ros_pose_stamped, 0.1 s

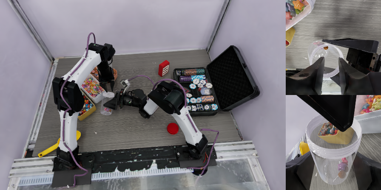R 294 134 80, 30 95 2, 69 -20 -70, 64. L 350 121 132, -2 -1 -100, 10 -100 1, 27. Camera -194 -40 894, 54 -2 -84, -7 -100 -2
right_pose: {position: {x: 0.2937, y: 0.1340, z: 0.0799}, orientation: {x: -0.678, y: -0.171, z: -0.373, w: 0.610}}
right_gripper: {position: 0.0640}
left_pose: {position: {x: 0.3505, y: 0.1213, z: 0.1320}, orientation: {x: 0.999, y: 0.050, z: -0.008, w: 0.005}}
left_gripper: {position: 0.0268}

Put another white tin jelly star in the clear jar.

right_pose: {position: {x: 0.2938, y: 0.1339, z: 0.0800}, orientation: {x: -0.678, y: -0.171, z: -0.373, w: 0.610}}
right_gripper: {position: 0.0224}
left_pose: {position: {x: 0.3932, y: 0.1267, z: 0.1588}, orientation: {x: 0.996, y: -0.011, z: 0.092, w: -0.015}}
left_gripper: {position: 0.0261}
